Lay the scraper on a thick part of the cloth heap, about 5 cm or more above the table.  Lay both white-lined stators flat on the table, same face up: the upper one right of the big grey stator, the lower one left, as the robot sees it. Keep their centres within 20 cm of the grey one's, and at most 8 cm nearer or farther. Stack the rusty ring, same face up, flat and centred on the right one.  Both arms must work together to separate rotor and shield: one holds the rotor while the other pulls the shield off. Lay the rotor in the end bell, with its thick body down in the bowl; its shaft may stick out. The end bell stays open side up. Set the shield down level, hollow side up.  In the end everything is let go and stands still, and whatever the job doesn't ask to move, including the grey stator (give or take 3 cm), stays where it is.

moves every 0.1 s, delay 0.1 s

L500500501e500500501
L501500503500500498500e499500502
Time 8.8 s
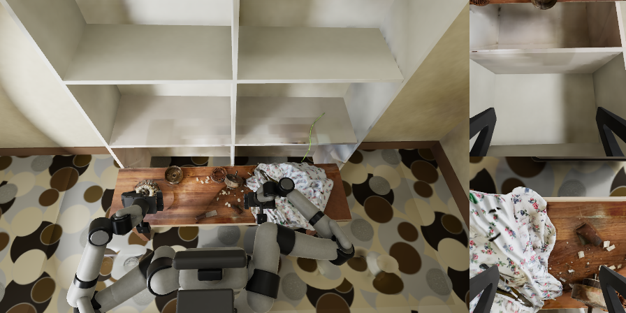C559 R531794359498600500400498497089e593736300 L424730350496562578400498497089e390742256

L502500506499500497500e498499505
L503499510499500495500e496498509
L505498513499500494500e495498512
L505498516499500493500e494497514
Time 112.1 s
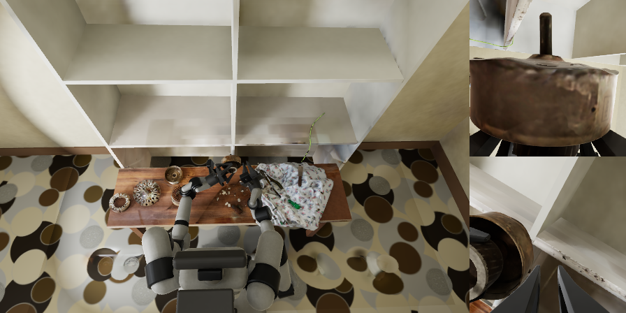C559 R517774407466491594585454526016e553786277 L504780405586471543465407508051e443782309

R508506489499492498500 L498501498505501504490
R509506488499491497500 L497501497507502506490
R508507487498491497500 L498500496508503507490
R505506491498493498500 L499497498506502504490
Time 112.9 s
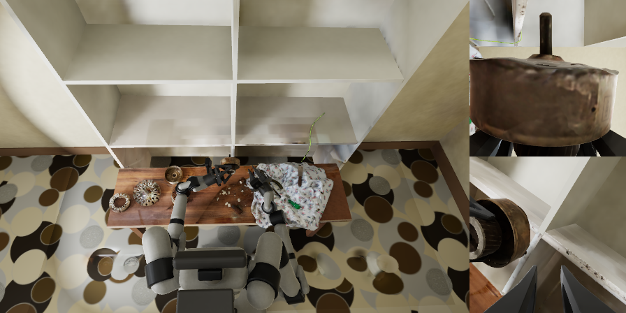C559 R523774399447493585575450543021e561782272 L502781403590477536477403496051e439781309

R502511484498491497510 L498500495508503506490
R501511483498491497510 L498502493507503507490
R500511482498490497507 L498502492507504507490
R500511484498490497500 L499502492507504507490
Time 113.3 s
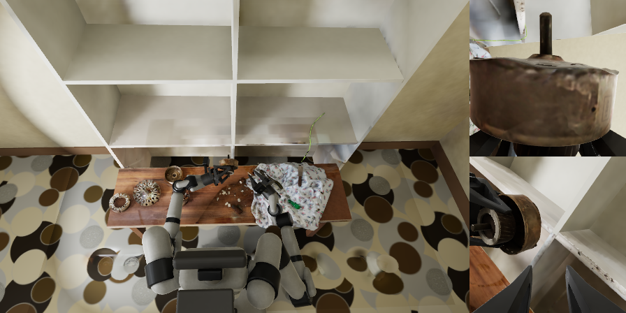C559 R523776394437495577568448552030e566779269 L500782401593482532485402487051e435780309

R500510484498491497509 L499503492508503507490
R500510483498491497508 L498503491508503506490
R500510482498490497505 L498504490508503506490
R500511483498490497500 L496505492507503507490
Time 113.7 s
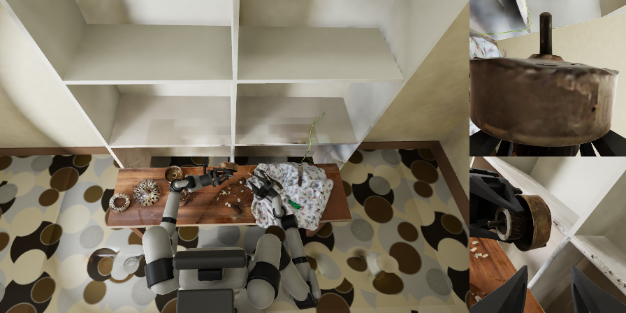C559 R523777388427498569559447561038e570776268 L500783397596487526493403478051e431779309

R500510483498491497509 L496504492507502506490
R500510483498491497509 L497505492508502507490
R500510482498490497506 L497505492508502506490
R500510483498490497500 L497507492507502506490
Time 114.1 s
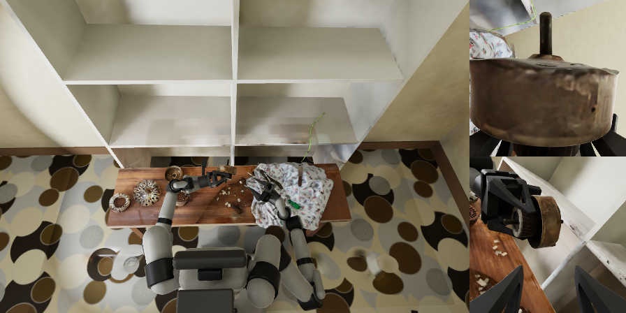C559 R523779382419500559549446568046e573773267 L498784394597494521501405469051e426778307

R500509483499491497509 L495506493507502506490
R501509483499491497509 L496505492507502506490
R501509484498492497505 L497506493507502506490
R501509486498493497500 L497505494506502505490
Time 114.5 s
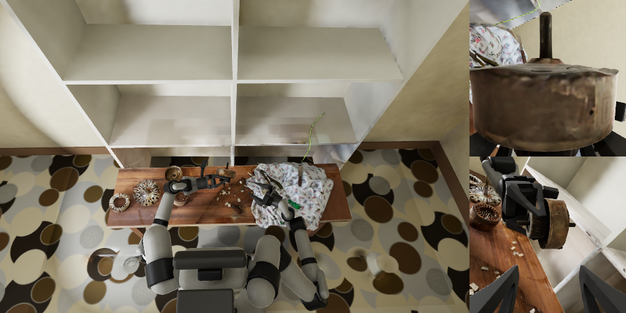C559 R523780377413503549539445574054e576771267 L496786391598500518508409460051e422777305

R500507487499493497500 L497505494505501504490
R501507491499496498500 L498502497504500502490
R501505495 L499503496504501503490
R501505496 L498505495505501504490
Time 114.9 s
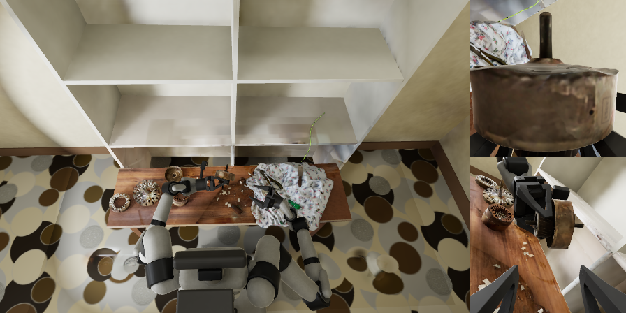C559 R523781374410505543533445576054e578769267 L495787388599504516511411455051e419776304

R501505497 L498505495506501504490
R500504497 L498504496505501504490
R500505497 L498505495504502504490
R501504498 L498504496504501503490
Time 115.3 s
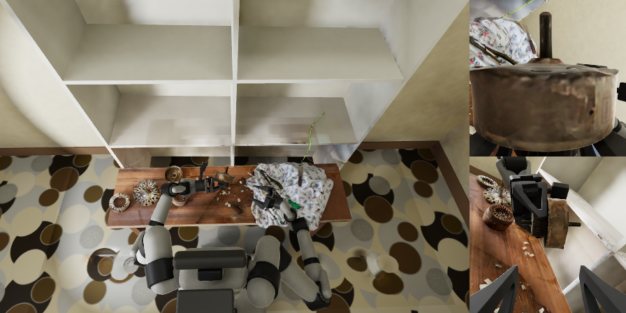C559 R523782373410505543533445577054e578769267 L495789386599509515515415450051e416775302

R501502499e503497501 L498503497504501503490
L498503497504501503490
L499503498503501502490
L499502498504500502490
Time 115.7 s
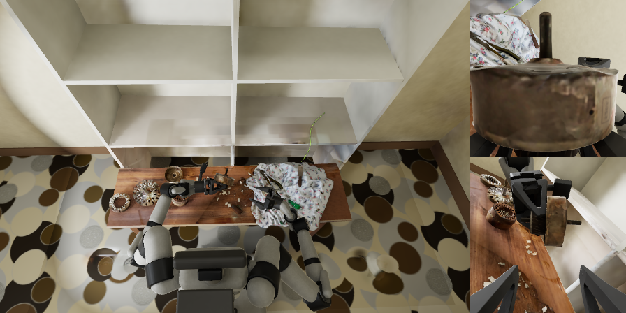C559 R523783372409506541532445577054e578768267 L494790385598512513517417446051e414774301

L499502498504500503490
L498503496504501503490
L498505497504501503490
L498504497504501503490
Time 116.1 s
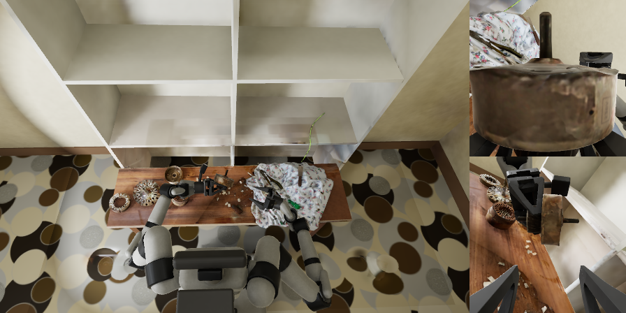C559 R523783373409506542532445577054e578768267 L493790383598515513520420443051e413774301

L499504496504501503490
L498503497504501503490
L499503497503501502490
L499503499
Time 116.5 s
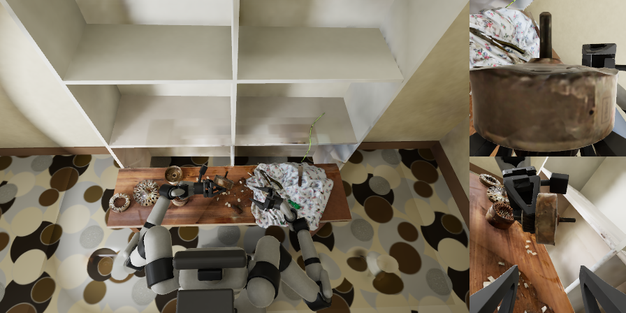C559 R523783373409506542532445577054e578768267 L492791382598518512522423439051e411773300

hold
hold
hold
hold
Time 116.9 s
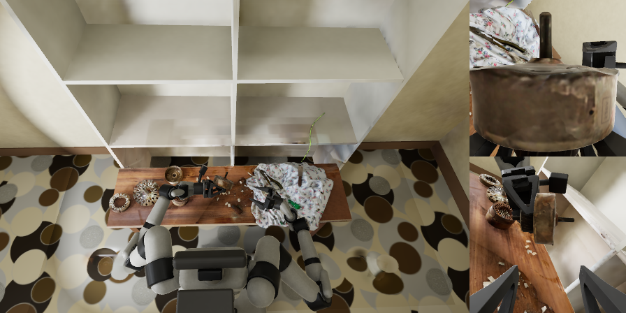C559 R523783373409506542532445577054e578768267 L492791382598519512522424439051e411773299

hold
hold
hold
R495501503500500501500
R489503505501499502500
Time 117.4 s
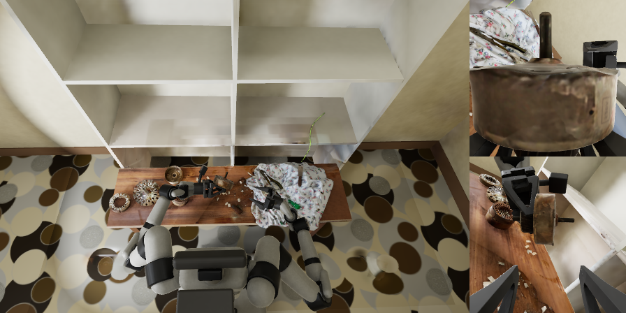C559 R523783373409506542532445577054e578769267 L492791382598519512522424438051e411773299

R486503507501499503500
R488500509502500503500
R488500509502500503500
R487501509502500503500
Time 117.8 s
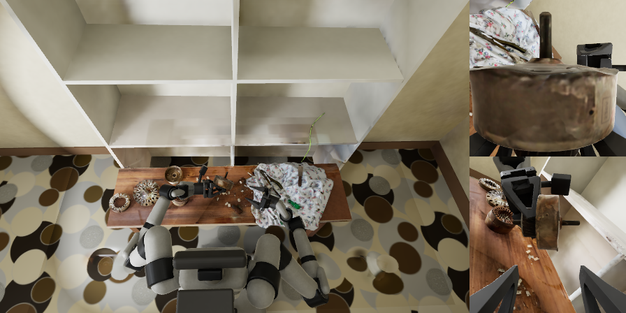C559 R518785374409503541533446578054e577770270 L492791382598519512522425438051e411773299

R488500509502500503500
R488500509502500503500
R487500509502500503500
R486500509501500503500
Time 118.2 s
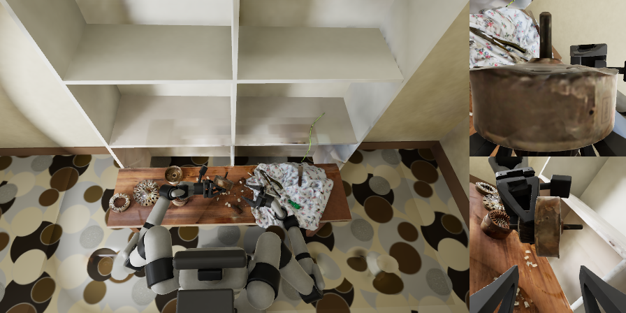C559 R513787377408499540535447577054e574774273 L492791382598519512522424438051e411773299

R487499509502500503500
R489499508502500503500
R489500507501500503500
R490499507
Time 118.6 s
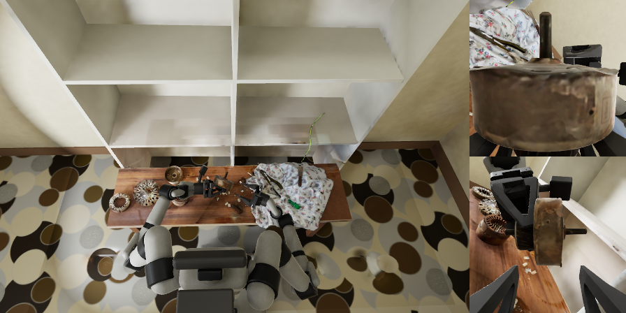C559 R509788379408495540536447577054e570776276 L492791382598519512522424438051e411773299

R493498506501500502500
R494498506
R492499505
R491498504
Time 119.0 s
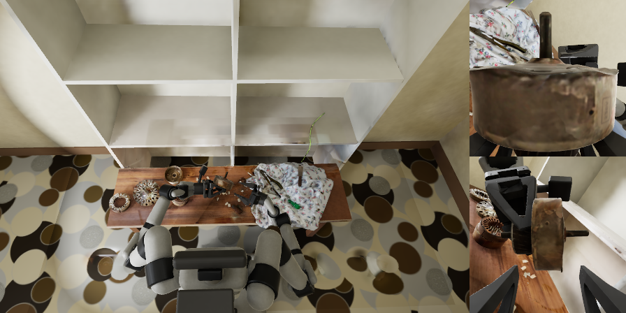C559 R506788381409493540537448577054e568778278 L492791382598519512522424438051e411773299

R493498505
R495499504501500501500
R495499504
R494498504
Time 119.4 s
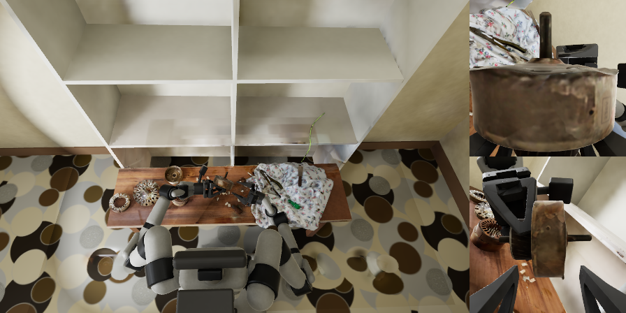C559 R504788381409493540537448577054e567779279 L492791382598519512522424438051e411773299

R493497504
R494497504
R496498503
R496499504
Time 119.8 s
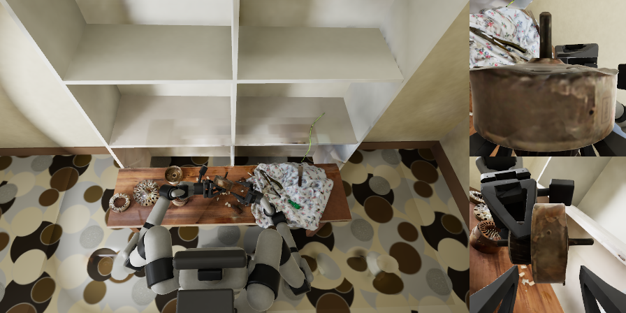C559 R502788382408492539537447576054e566779280 L492791382598519512522424438051e411773299

R495499504
R495499504
R495498504
R495498504
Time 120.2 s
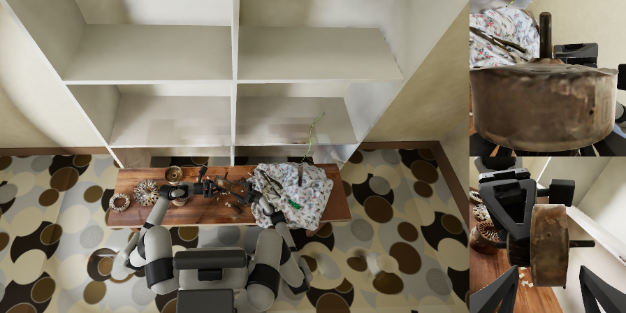C559 R501788383408492539537447576054e565780280 L492791382598519512522424438051e411773299

R495498504
R495498504
R495498504
R496499504
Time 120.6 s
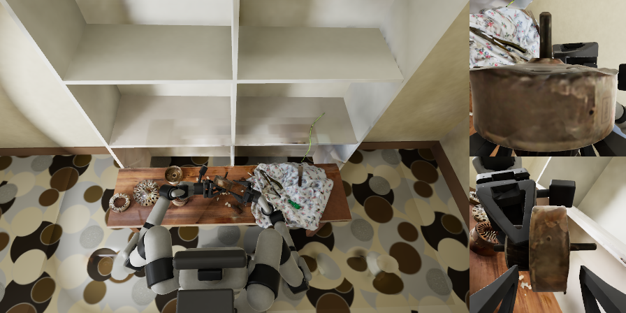C559 R500788383408492539537447576054e564780281 L492791382598519512522424438051e411773299

R497499503499500500460
R498499503499500500460
R498498502500500500460
R498498501500500500468
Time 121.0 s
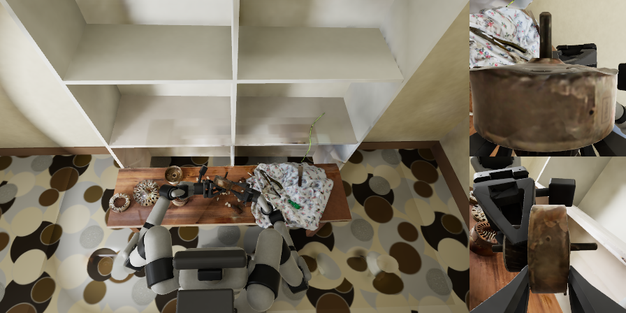C559 R499788384408492540537447576033e564780281 L492791382598519512522424438051e411773299

R498497501500500501468
R498498501500500500468
R499498501
R499498501
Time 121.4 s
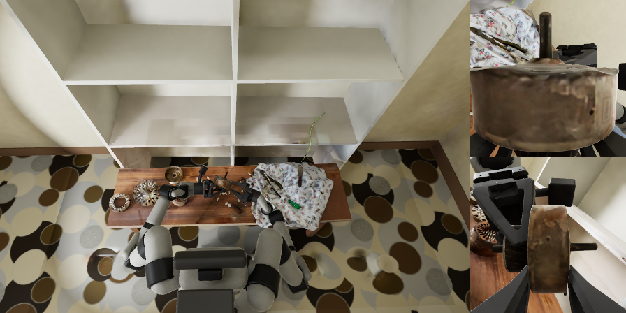C559 R499788384408492540538448577033e564780281 L492792382597519512522425438051e411773299

R499498501
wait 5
R501498499
R502498499
R503497500
R503497501
R503496502
R503495503
R504495504
R504495504
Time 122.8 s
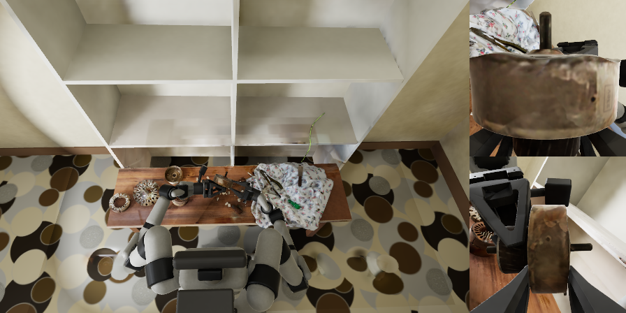C559 R499787385409492540538448576033e564780282 L492792382597519512522425438051e411773299

R504495504
R503497502
R503497502
R504497502
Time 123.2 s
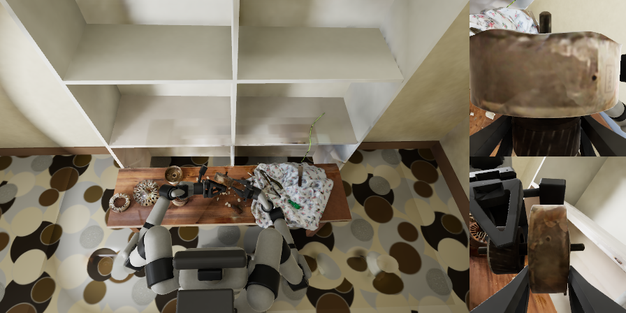C559 R500786387409492540538448576033e565780283 L492792382597519512522425438051e411773299

R504496503
R504496503
R503497502
R504497502
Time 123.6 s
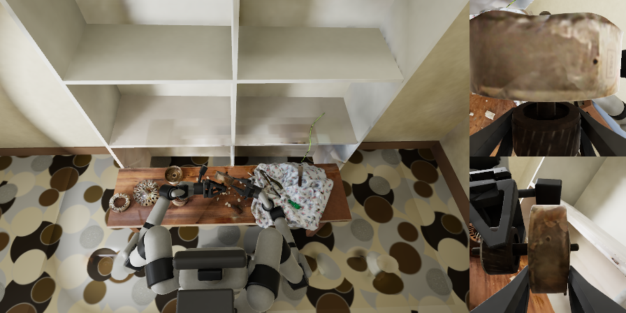C559 R501785388409492540538448576033e565779284 L492791382598519512522425438051e411773299

R504497503
R504497504
R504497503
R503498502
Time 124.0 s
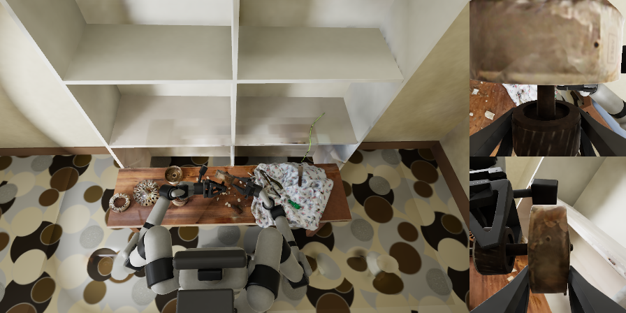C559 R501784389409492540538447576033e565779285 L492791382598519512522425438051e411773299

R504498502
R504497503
R504497504
R505497504
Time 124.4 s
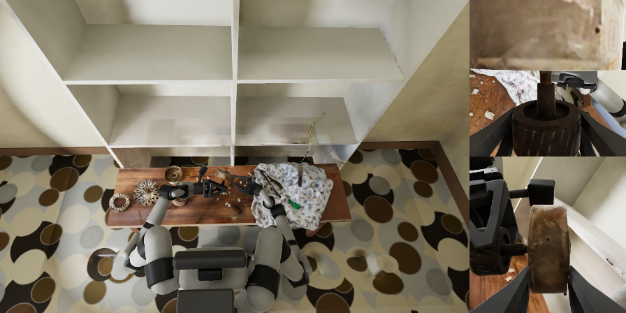C559 R502783390409492540538448576033e565779286 L492791382598519512522425438051e411773299

R504497502
R504497502
R504498503
R505497504
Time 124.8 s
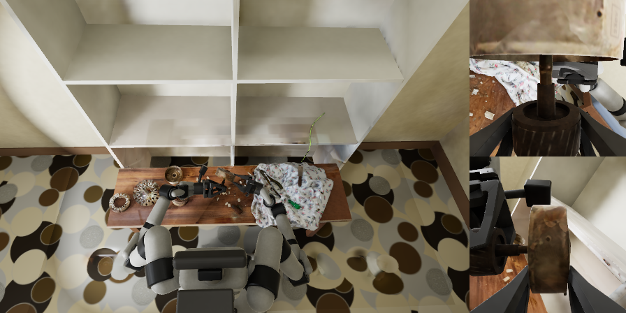C559 R502782391409492540538447576033e565779287 L492791382598518512522425438051e411773299

R505496504
R504497503
R504498503
R504498503
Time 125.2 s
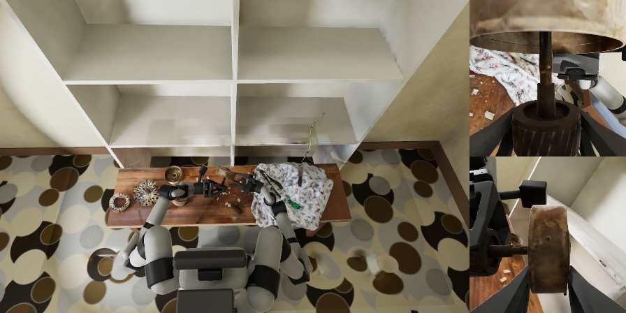C559 R503781392409492540538447576033e566778288 L492791382598518512522425438051e411773299

R505497504
R505497504
R504498503
R504498503
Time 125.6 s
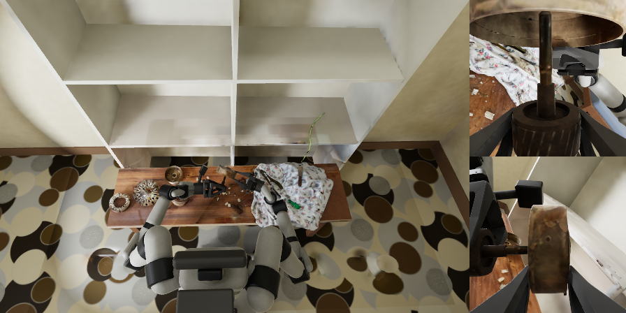C559 R503780394409492540538447576033e566778289 L492791382598518512522425438051e411773299

R505498503
R505497504
R505497504
R504498503
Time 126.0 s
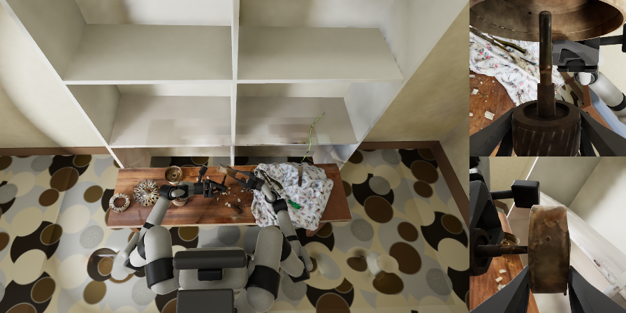C559 R504779395409492540538447576033e566778290 L492791382598518512522425438051e411773299

R505498503
R505497504
R505497504
R505497504
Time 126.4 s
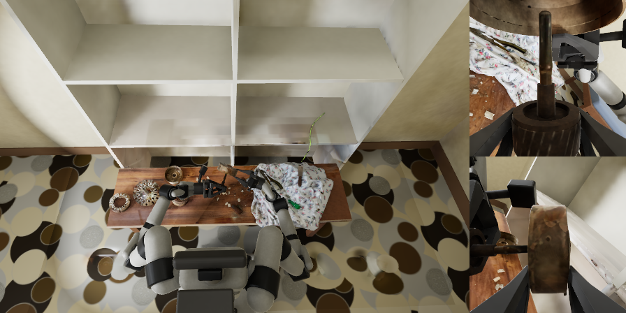C559 R504779396409492540538447576033e566777291 L492791382598518512522425438051e411773299

R504498503
R505498503
R505497503
R505497504
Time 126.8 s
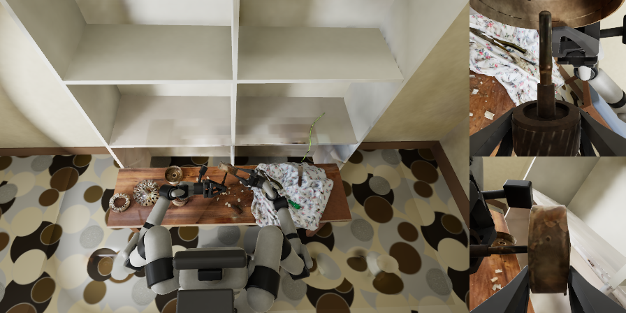C559 R505778397409492540538447576033e566777292 L492791382598518512522425438051e411773299

R505496504
R504497503
R504498503
R505498504
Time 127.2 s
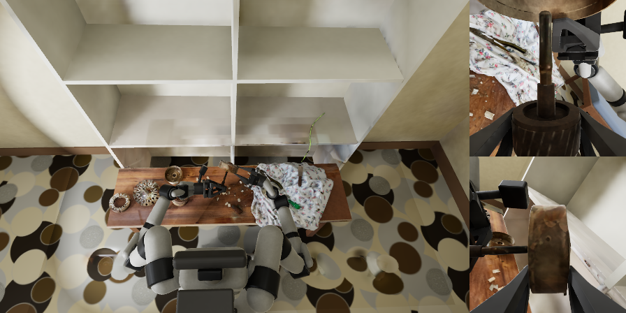C559 R505777399409492540538447576033e566777294 L492791382598518512522425438051e411773299

R505497504
R505496504
R504497503
R504499501
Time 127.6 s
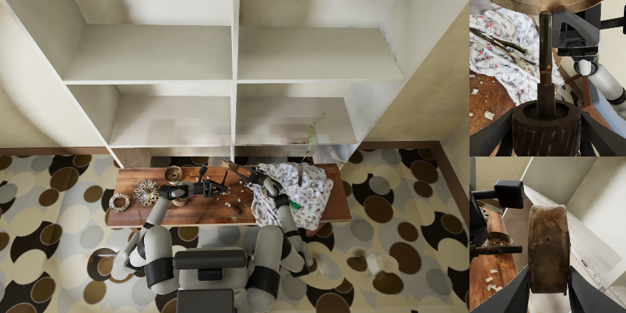C559 R506776400409492540538447576033e566776295 L492791382598518512522425438051e411773299

R503500500
R503500500
R503500500
R503500500
R502500500
hold
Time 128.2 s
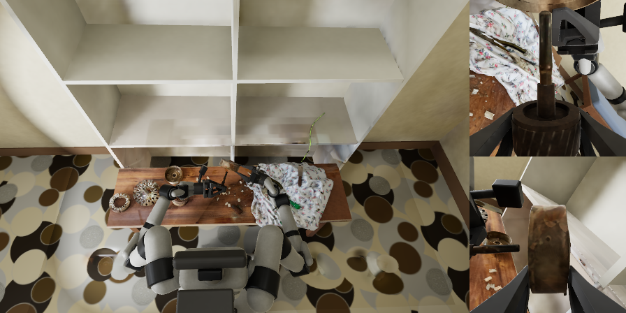C559 R506776400409492540538447576033e566776295 L492791382598518512522425438051e410773299

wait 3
R500502500496501502490 L494500501501500502490
R499504501493501503490 L488500501502500503490
R497506501491501503490 L484499502503500504490
R496504500492501502490 L483499503503500504490
